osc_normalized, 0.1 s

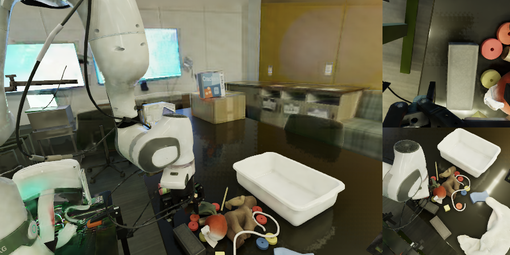R 407 39 92, -1 1 -100, 98 17 -1, 88. Camera 261 -432 555, 36 88 -30, 92 -40 -7

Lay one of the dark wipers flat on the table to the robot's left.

[0.003, 0.000, 0.000, 0.000, 0.000, 0.000, -1.00]
